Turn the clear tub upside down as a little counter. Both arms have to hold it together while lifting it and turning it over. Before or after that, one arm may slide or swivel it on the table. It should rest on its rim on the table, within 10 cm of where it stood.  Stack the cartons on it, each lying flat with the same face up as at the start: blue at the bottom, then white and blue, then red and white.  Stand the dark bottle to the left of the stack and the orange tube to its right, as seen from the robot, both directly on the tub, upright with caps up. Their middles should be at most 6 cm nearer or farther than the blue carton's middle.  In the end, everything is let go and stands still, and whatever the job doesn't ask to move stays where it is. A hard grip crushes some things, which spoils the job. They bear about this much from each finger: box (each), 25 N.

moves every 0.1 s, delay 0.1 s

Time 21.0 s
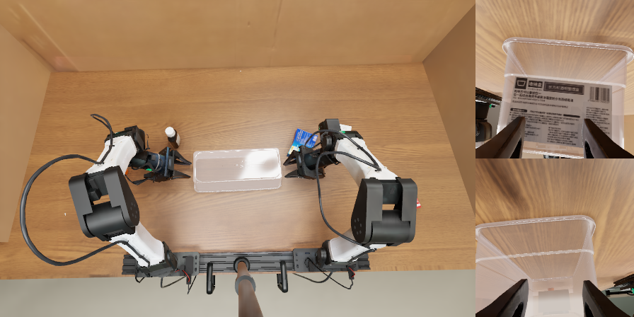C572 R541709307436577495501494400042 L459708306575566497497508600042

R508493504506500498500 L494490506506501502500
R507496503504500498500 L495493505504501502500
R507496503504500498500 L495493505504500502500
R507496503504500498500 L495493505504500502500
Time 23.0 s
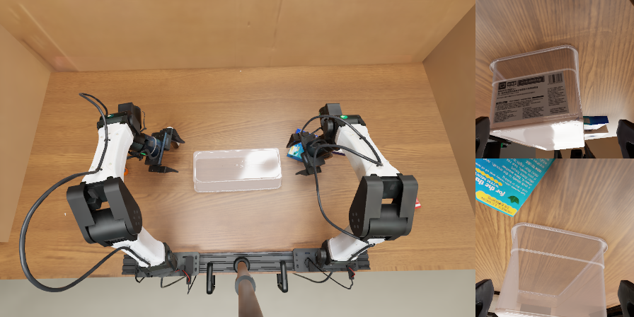C572 R546707315453588494529510405094 L452700315552585500516490598095

R511514513507477486500 L490496515507513523500
R511514512507477486500 L490497515507513523500
R512514512507477485500 L490497516507512524500
R512513512506477485500 L489498516507512524500
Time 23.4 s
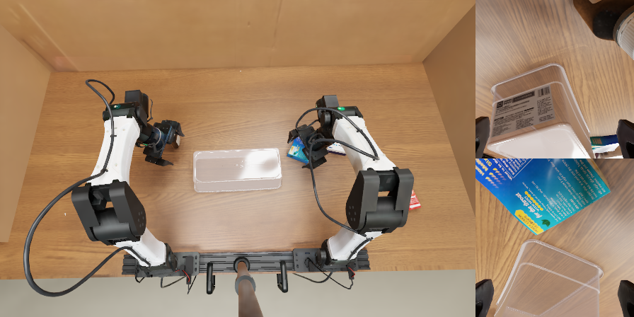C572 R550707320465594496550515414094 L450697321533594503531486594095

R513513513506477485500 L488498517507512524500
R513514514505477485500 L487498518507512524500
R512514514505477485500 L488498520507513525500
R510515514505477484500 L490498522507513525500
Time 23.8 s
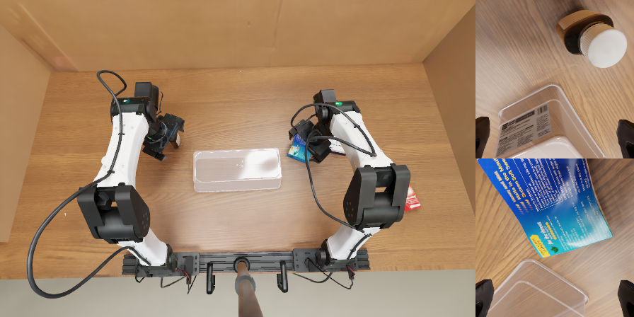C572 R554708326479598499568514428094 L448694325513599507545488588095

R509515513504478485500 L491499522506512524500
R508514513504480486500 L491502519505511522500
R507514512503482488500 L491505517504509519500
R503513507501487492500 L493508512501506514500
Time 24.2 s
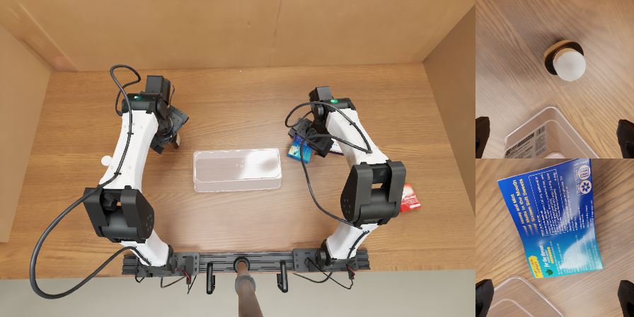C572 R558709329491600503582509444094 L446691330494599516558491581095

R502513507500489493500 L495508511500506512500
R501513507501490493500 L496508512501506511500
R501513509501489493500 L497507514501506512500
R501513508501489492500 L498507514501507513500
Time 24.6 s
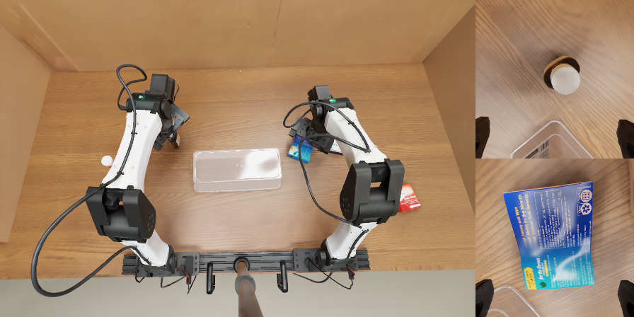C572 R560709332497600506588505453094 L444690332485597519563495578095

R500513507500490493500 L498507513501506512500
R499512504500493495500 L499509510500504509500
R498512503499495496500 L499509507499502506500
R497512501498497497500 L500510506499502504500
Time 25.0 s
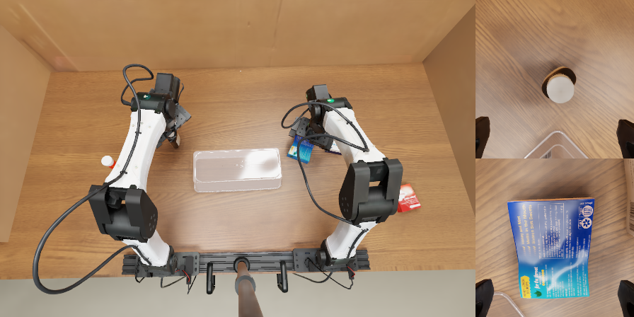C572 R561709334501600508591502459094 L444689334478595522566498575095

R496512500498498498500 L501510506499502504500
R496512500498498498500 L502510506499502503500
R496512500498498498500 L502509504499501503500
R496511499498498499500 L501505503
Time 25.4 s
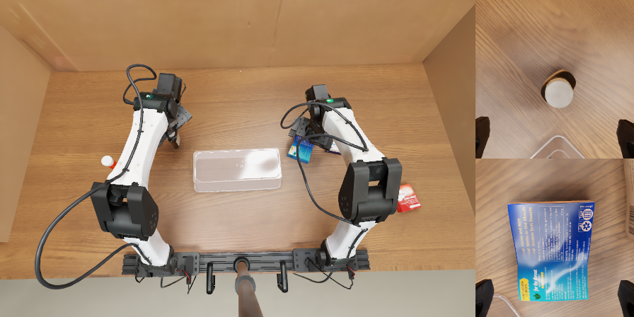C572 R560710334503600508592501461094 L444691335476595522568500574095

R498507499 L500502501
R500503499
R500502499
R500502499
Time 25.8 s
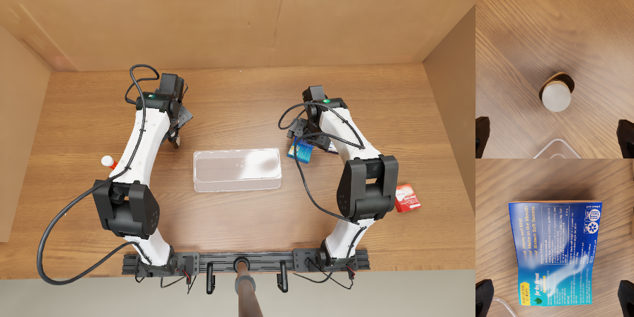C572 R560712334503600507592500462094 L444691336475594522568501574095

R500502499
hold
hold
L500502499
hold
L500502498
L500502498
L500501499
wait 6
R506510496498501500500
R512518493496502500500
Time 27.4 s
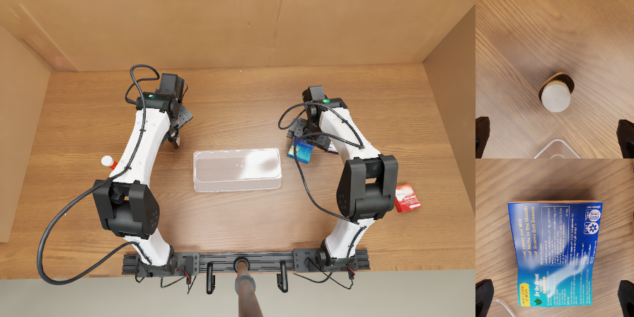C572 R560712334503600507592500462094 L444691336475594522568501574095

R511517492496502500500
R509515496497502500500
R506513500
R504514502500500500500
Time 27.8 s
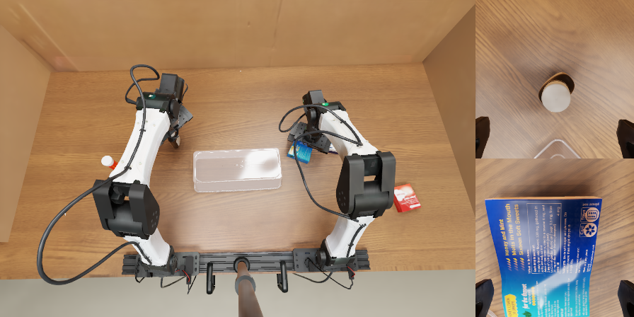C572 R561718333503600505592499462094 L444692336475594522568501574095

R503515500
R502514500
R502512501
R502510500500500500500
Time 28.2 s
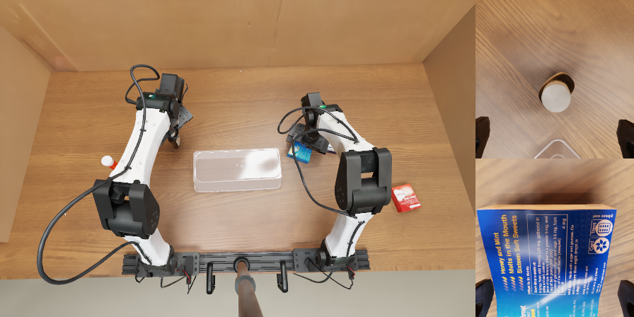C572 R561722334503600505593499462094 L444692336475594522568501574095

R500508501
R498507501500499500500
R497507503
R497506503501499500500
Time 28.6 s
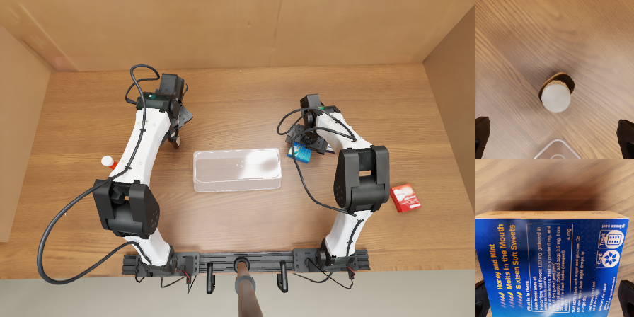C572 R561725335503600506593499463094 L444692336475594522568501574095

R498503502
hold
hold
hold
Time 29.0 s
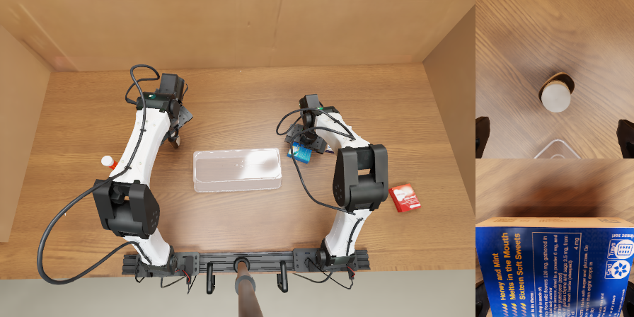C572 R560726336503600507593500463094 L444692336475594522568501574095

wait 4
R500500500500500500495 L500500500500500499495
R500500500500500500495 L500500500500500499495
R500500500500500500494 L500500500500500500494
R500500500500500500494 L500500500500500500494
R500500500500500500494 L500500500500500500494
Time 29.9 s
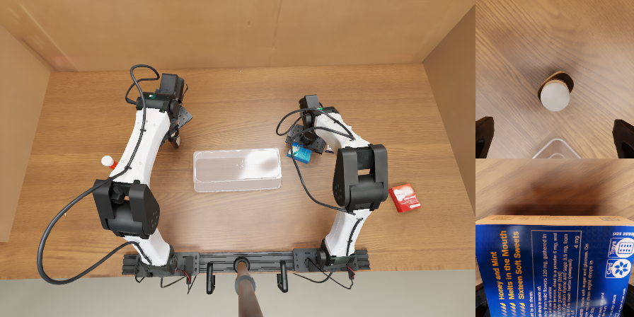C572 R560726335503600507593499463085 L444692336475594522568501573086

R500500500500500500494 L500500500500500500494
R500500500500500500494 L500500500500500500494
R500500500500500500494 L500500500500500500494
R500500500500500500494 L500500500500500500494
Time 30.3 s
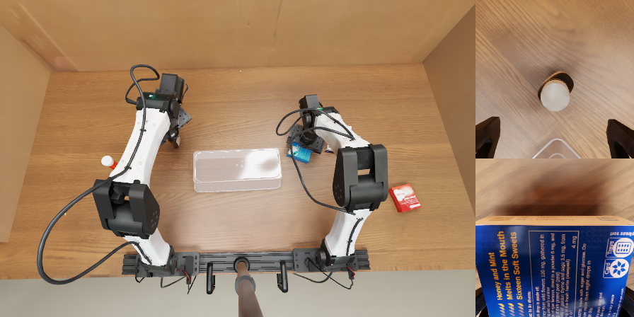C572 R560726335503600507593500463078 L444692336475594522568501573078

R500500500500500500494 L500500500500500500494
R501500500500500500494 L500500500500500500494
R501500500500500500495 L500500500500500500494
R501500500500500500495 L500500500500500500494
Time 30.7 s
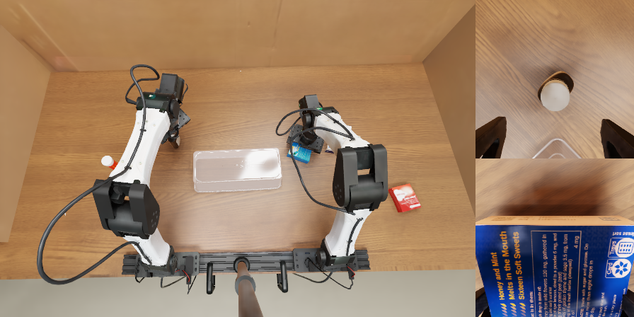C572 R560726335503600507593500463077 L444692336475594522568501573069

R501500500500500500507 L500500500500500500494
R500500500 L500500500500500500494
L500500500500500500495
hold
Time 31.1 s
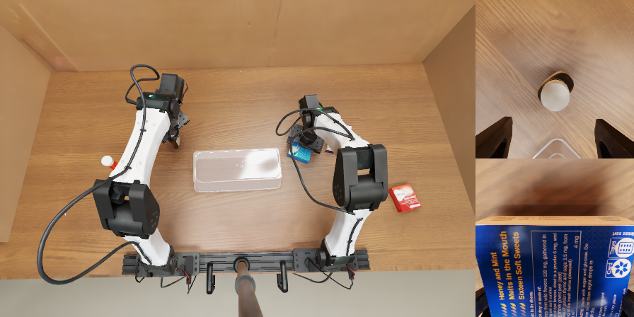C572 R560726335503600507593500463077 L444692336475594522568501573060

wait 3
R497485503502499500500 L495508499499499500500
R493471506504498501500 L489516499498498500500
R489457511506497501500 L485523498497497500500
R488456515508498501500 L486522497496497500500
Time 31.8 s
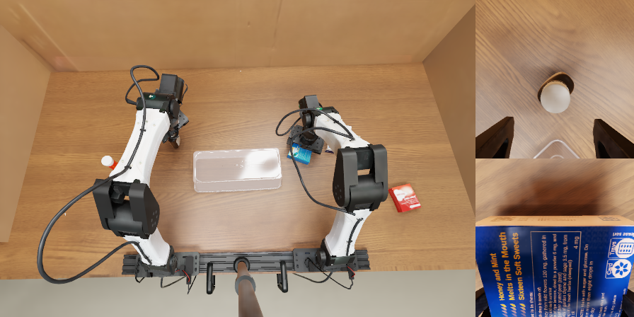C572 R560726334503600504593498464077 L443693336475594522567501574059

R484447528511497502500 L489523498497499500500
R483443532509497502500 L492523501
R485450531508498501500 L493521500
R480455530508497502500 L496518502499501500500
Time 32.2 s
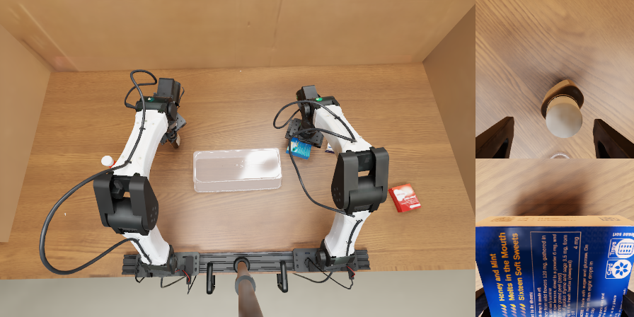C572 R556714338503600506594499467077 L440699337475595520566502575059

R477462523505497501500 L501515507501503500500
R475465522504496501500 L503514509501503500500
R470465515505496501500 L503512503
R467465508504496501500 L501509500
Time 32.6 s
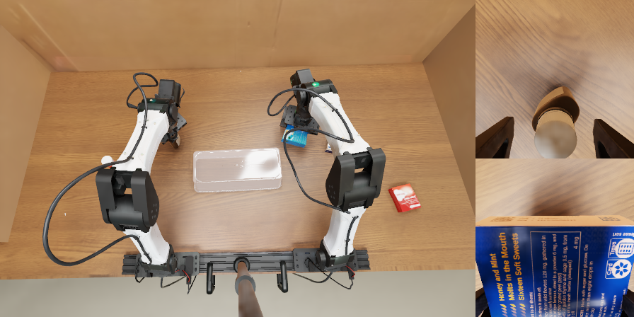C572 R550703343502600509596500472077 L440703339475595521567500575059

R466467503503496501500 L501504500
R465470499503496501500 L500504500
R465474493503496501500 L500504500
R465477489502496501500 L500504500
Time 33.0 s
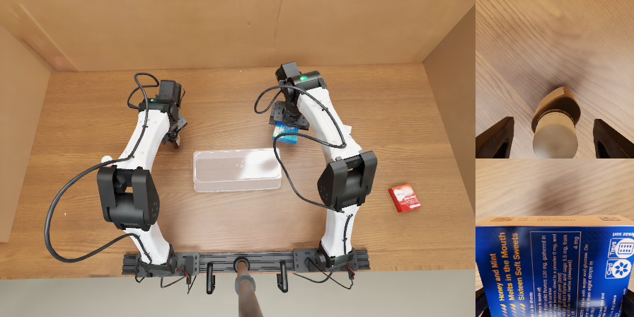C572 R538695341502600508598500481077 L440704340475595521567501574059

R464477486502496501500 L500504498
R464476484503497501500 L500503498
R465477484504497501500
R466477481504497502500
